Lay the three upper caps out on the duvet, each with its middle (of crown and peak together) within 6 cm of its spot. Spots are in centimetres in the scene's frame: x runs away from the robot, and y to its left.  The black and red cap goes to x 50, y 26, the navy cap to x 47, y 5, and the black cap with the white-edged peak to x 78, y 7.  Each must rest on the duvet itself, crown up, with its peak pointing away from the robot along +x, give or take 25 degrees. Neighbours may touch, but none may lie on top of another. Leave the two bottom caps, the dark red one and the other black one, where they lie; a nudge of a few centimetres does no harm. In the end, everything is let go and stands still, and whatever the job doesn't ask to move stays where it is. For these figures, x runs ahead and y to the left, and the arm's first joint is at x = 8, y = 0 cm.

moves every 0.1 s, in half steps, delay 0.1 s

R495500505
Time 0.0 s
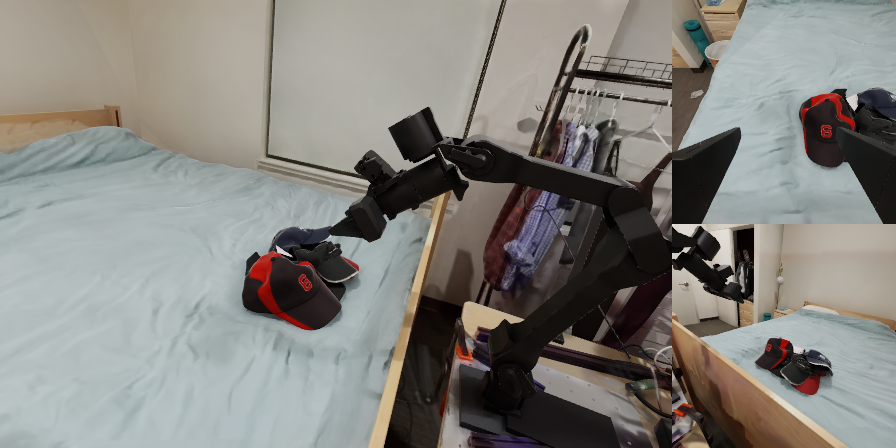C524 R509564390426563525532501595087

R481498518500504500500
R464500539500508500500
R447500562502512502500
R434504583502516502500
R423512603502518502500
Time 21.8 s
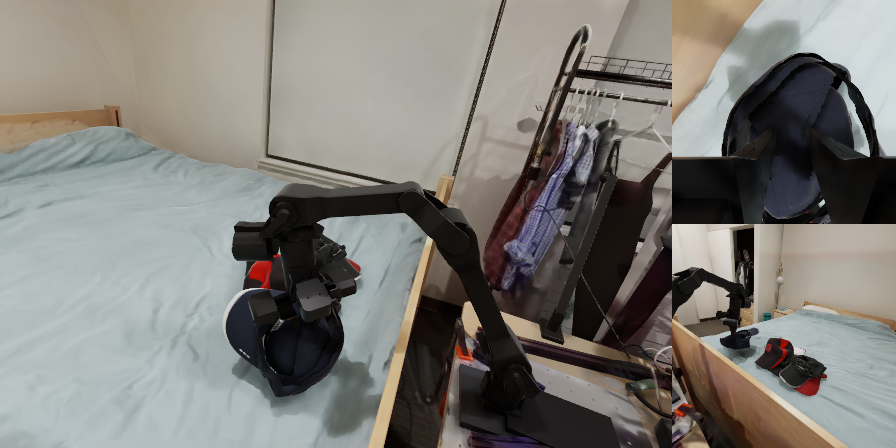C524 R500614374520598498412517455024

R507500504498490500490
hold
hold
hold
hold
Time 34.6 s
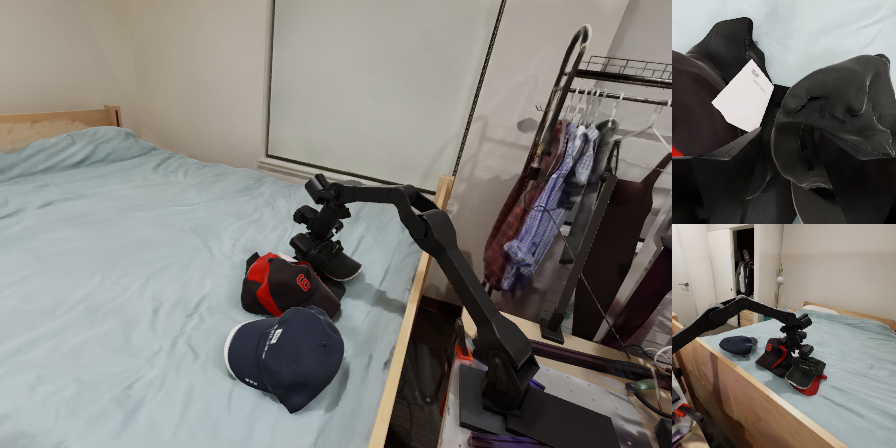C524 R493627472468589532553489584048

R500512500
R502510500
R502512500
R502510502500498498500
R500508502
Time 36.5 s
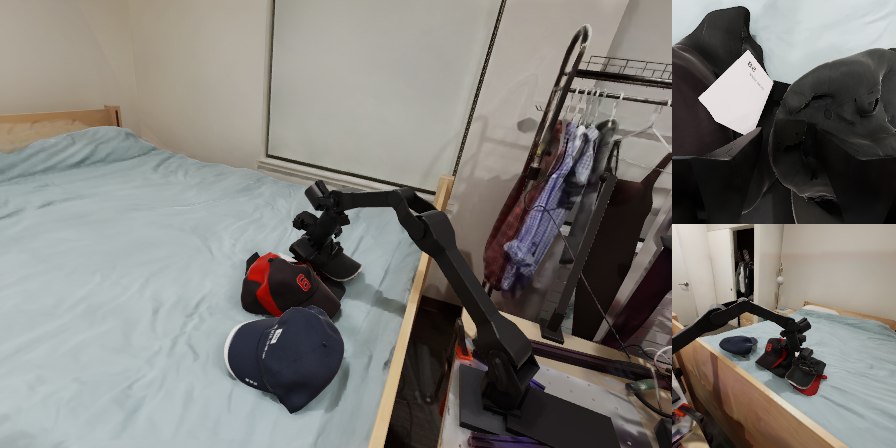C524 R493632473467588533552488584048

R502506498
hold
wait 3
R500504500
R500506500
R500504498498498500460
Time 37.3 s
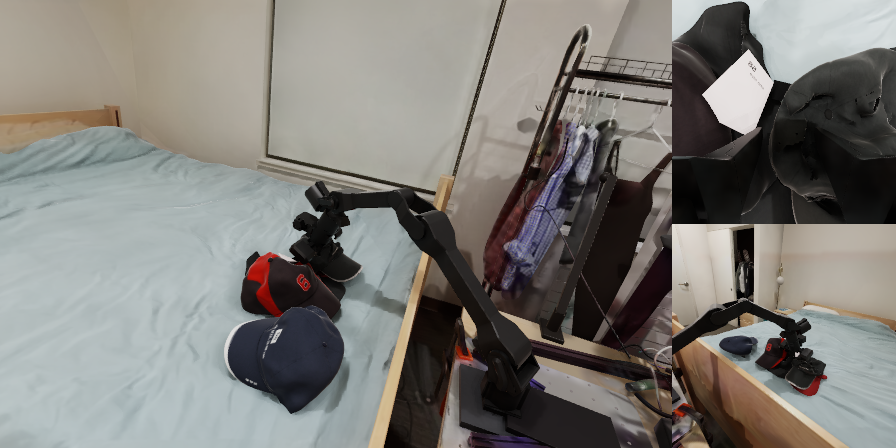C524 R493632473467588533552488584048

R500502500500500500460
R500502500500500500466
R498502500500500500473
R498498502500500500474
R498500500500500500474
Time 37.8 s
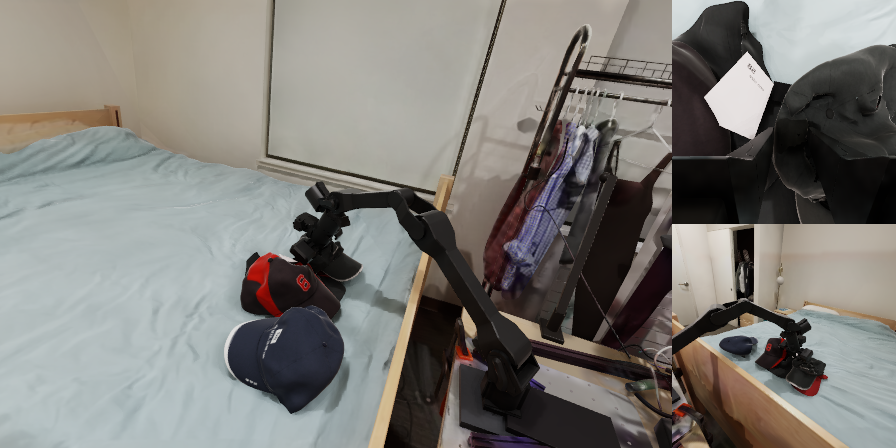C524 R493633473467589532552489585027

hold
hold
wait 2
R500488500
R502476498
R502468498
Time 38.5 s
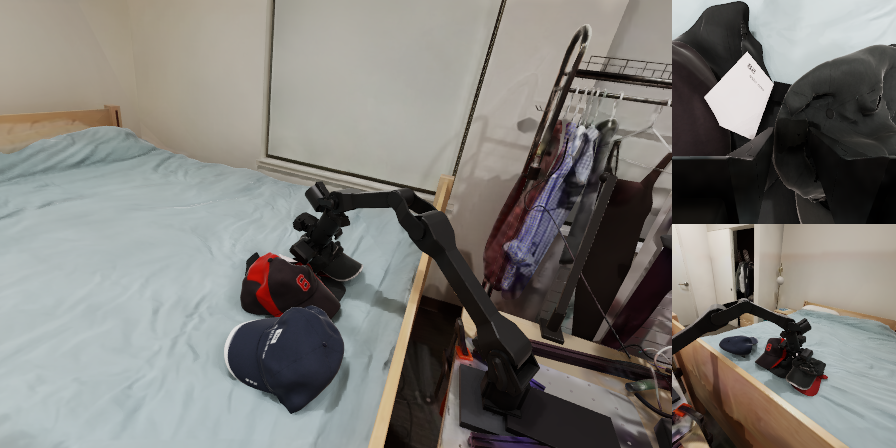C524 R494632472468589531552489585027

R500462498
R498460502
R498458502
R498458502
R498456500
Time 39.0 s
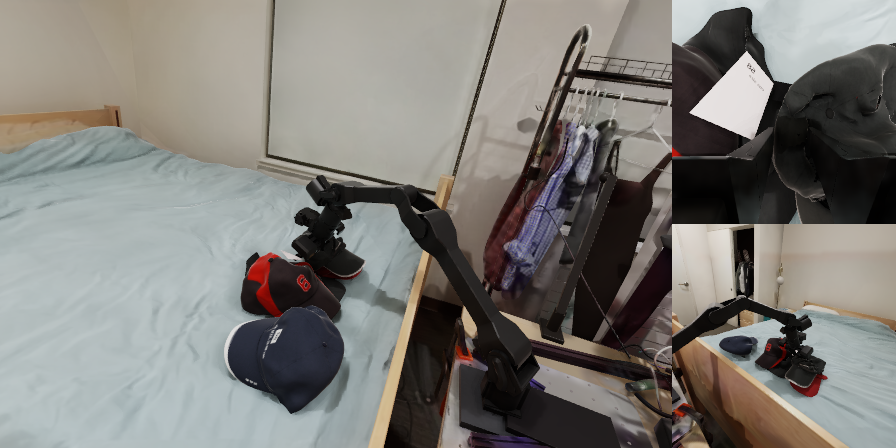C524 R495627471469590530552490585027

R500456500
R498458500
R498472502
R497480503
R498486502
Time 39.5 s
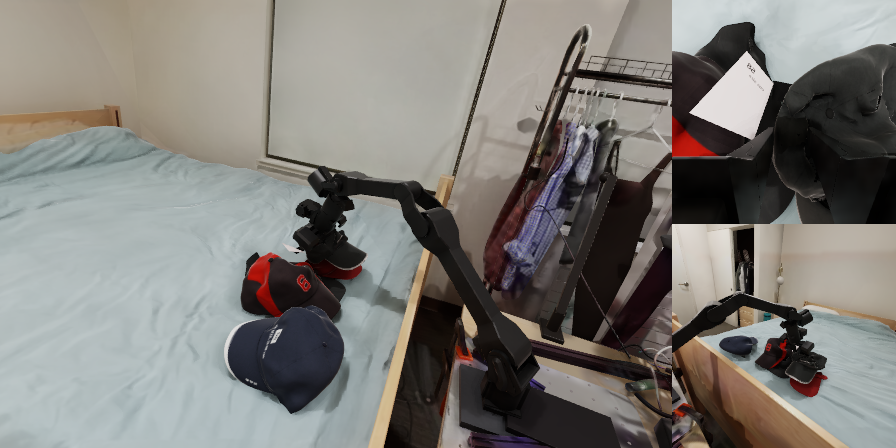C524 R495622471469590530552489585027

R496486501
R497490503
R498494502
hold
hold
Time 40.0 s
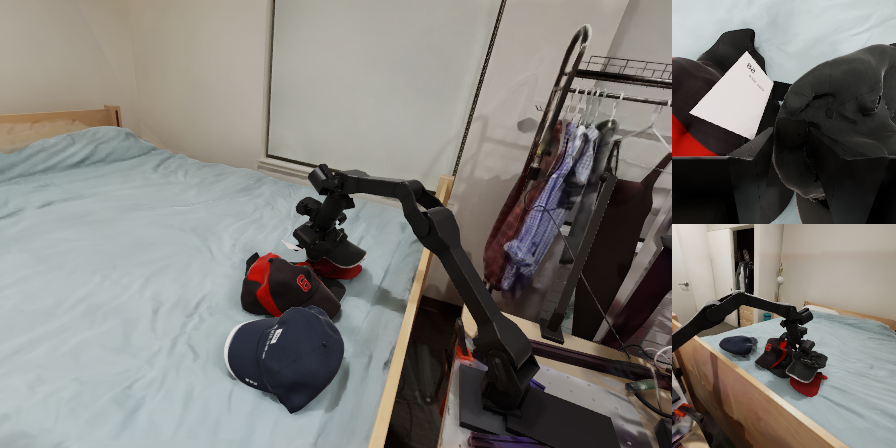C524 R495620471468589532552489585027

hold
R493488496502494500490
R479452485509482506490
R464404471520464511490
R451362454530450513490
R448336439537442517490
R455326426541438518490
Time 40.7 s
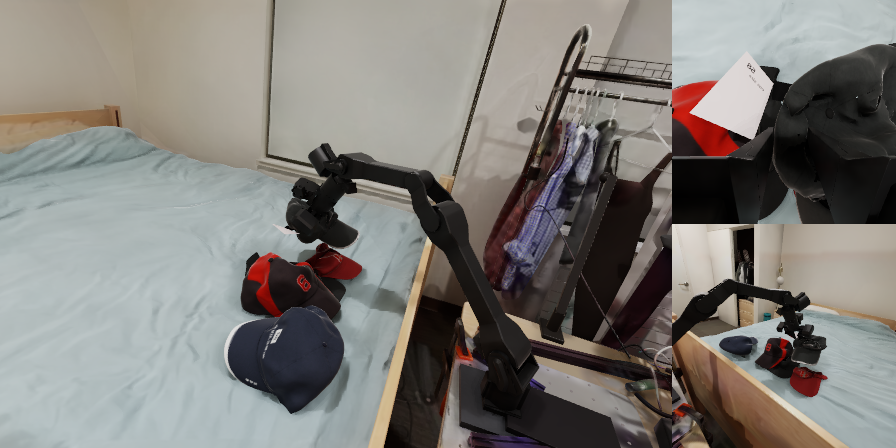C524 R486595463450580534525476594027

R465332418543440516490
R477350421542448514490
R487382433536460512490
R493426457523476507490
R500472484510490502490
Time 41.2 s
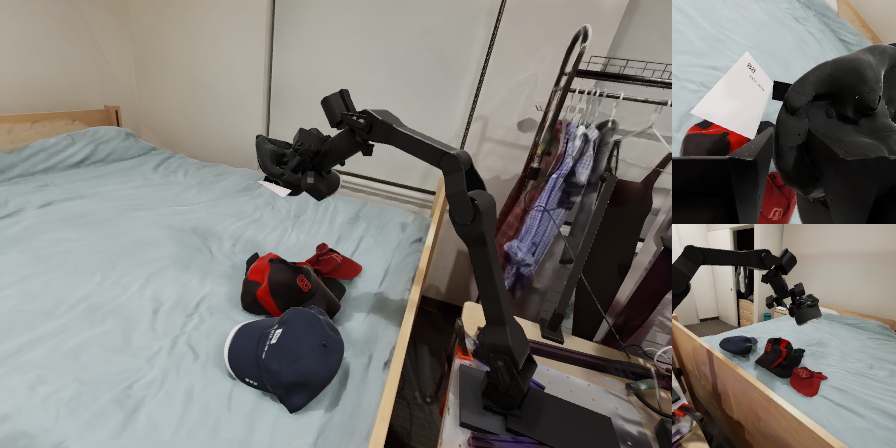C524 R479561447428562531492448585027

R500496498
hold
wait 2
R497502495500498500490
R488516481501490494490
R478532460503480486490
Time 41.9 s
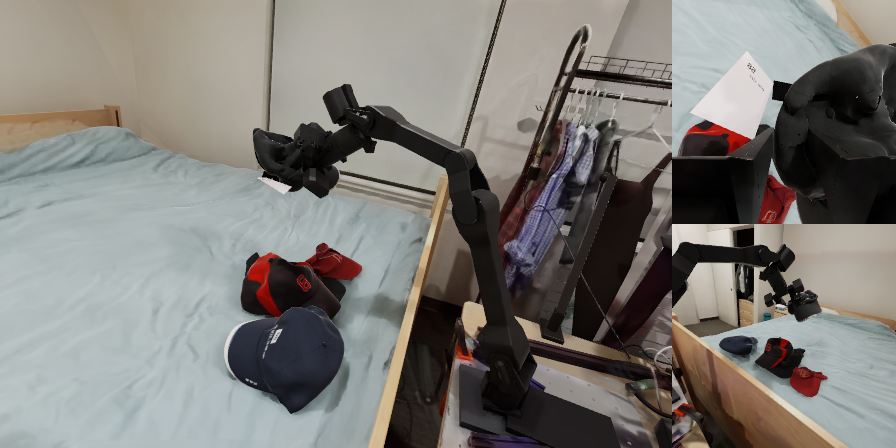C524 R479562445428562530490448584027

R469548439507470479490
R461562419508462473490
R459574402511452472490
R461580382512444468490
R467588367512436466490
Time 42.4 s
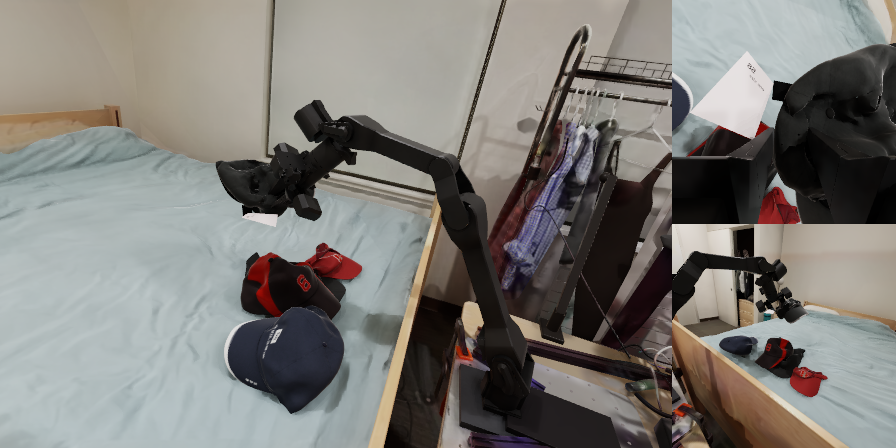C524 R469577424436576510449448569027

R477588359514430466490
R487590351513424468490
R498588346512418468490
R512584343509416469490
R525578346509416471490
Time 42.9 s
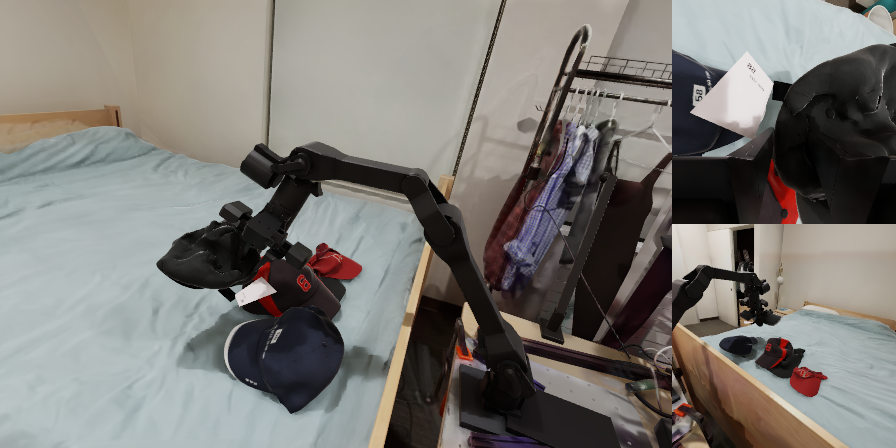C524 R466597389460590485409463520027

R536572354508418473490
R543566364506420475490
R551558376501422478490
R554548391501428480490
R554540406498438481490
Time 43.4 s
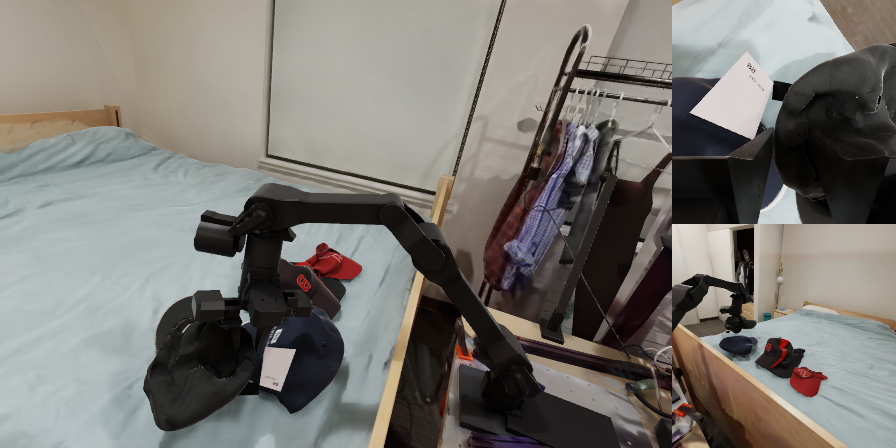C524 R478615352499596472416484448027

R549532421497448485490
R541524440497456487490
R532516460498468491490
R520510476499482496490
R510504490498494498490
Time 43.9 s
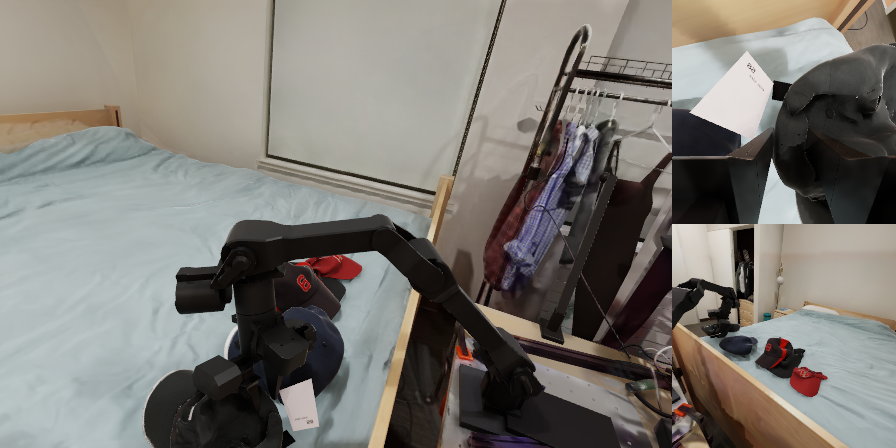C524 R487620338518595473436490424027

hold
hold
hold
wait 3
R500512500501500496490
R500524500501500494490
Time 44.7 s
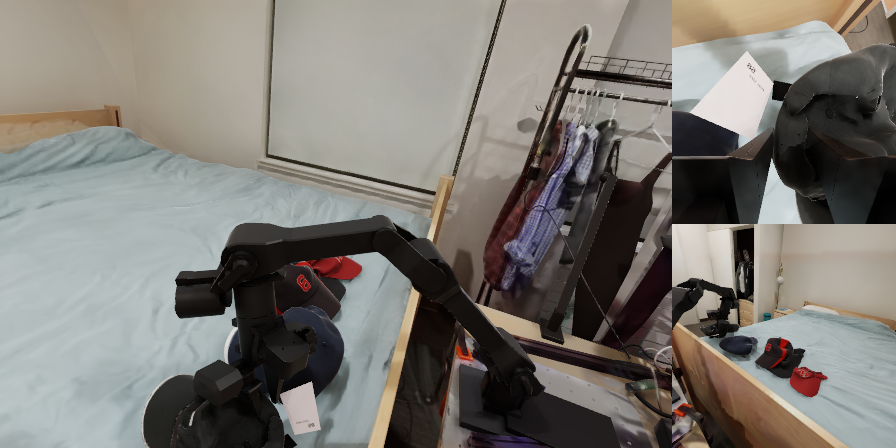C524 R487621337518594472436490424027

R500530500502500492490
R500530502502500492490
R500522502
R500516500
R500512500500500498490
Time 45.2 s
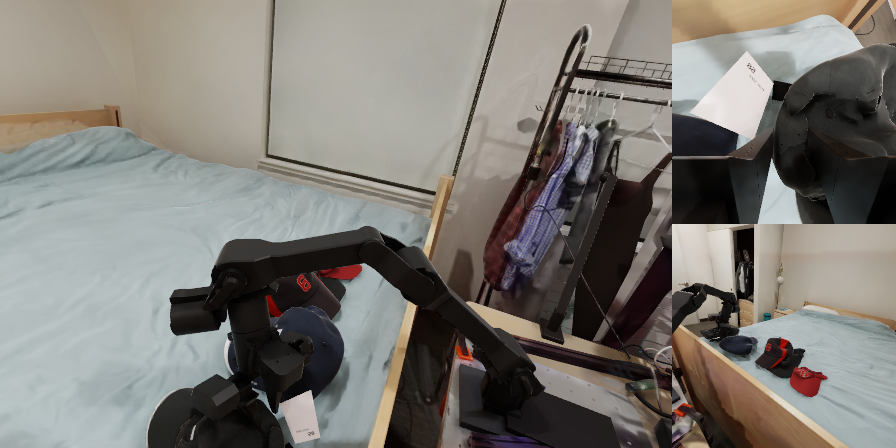C524 R487627337523593473436494423027

R502508500499500496522
R500502500500500500522
R500500500500500500521
hold
hold
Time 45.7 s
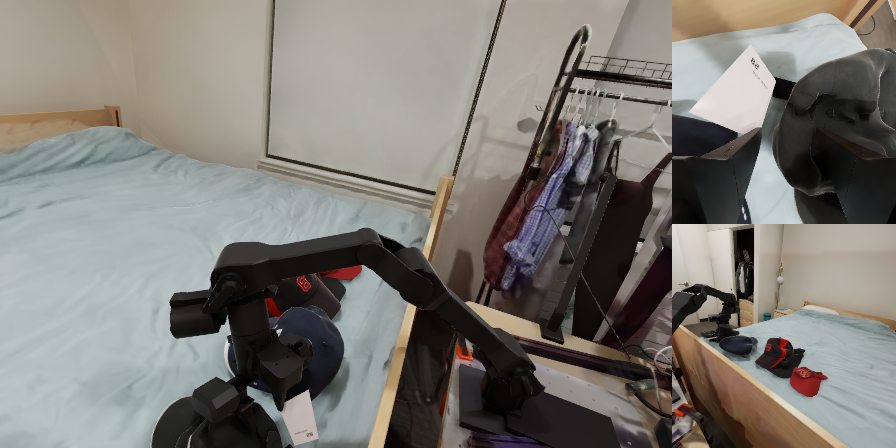C524 R487627337523593473436494423049

hold
hold
R500490500503500503500
R500478500506498508500
R500470502508498510500
R500468502508498510500
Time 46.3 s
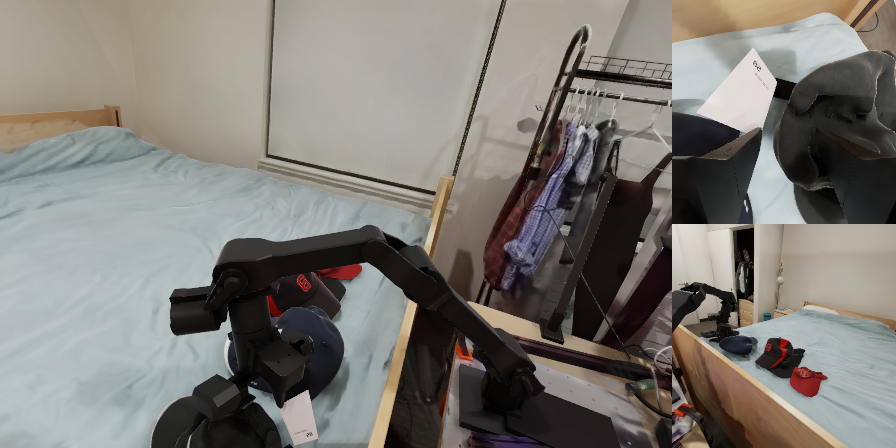C524 R487624337520595476437494422049

R500470502508498508500
R498482502518498512500
R496492501525498516500
R496502501530498519500
R494502501530498521500
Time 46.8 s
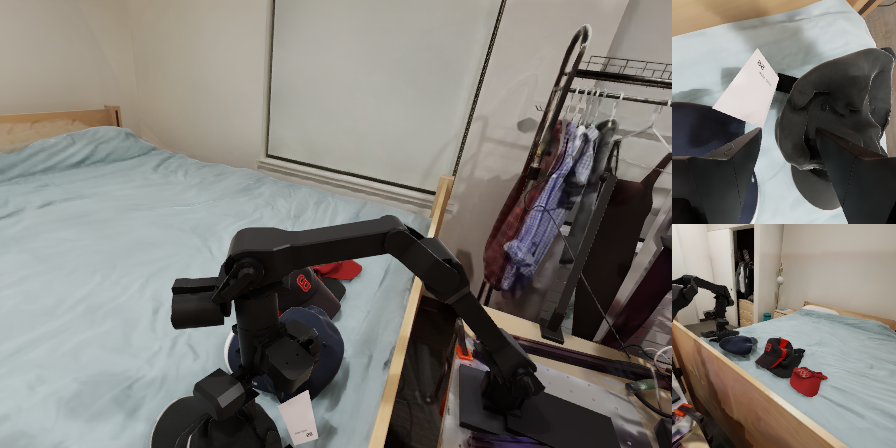C524 R487621337510599493439501420049

R496504501526498520500
R492506500520500521500
R493506503514500518500
R495506503518502521500
R496504501521502525500
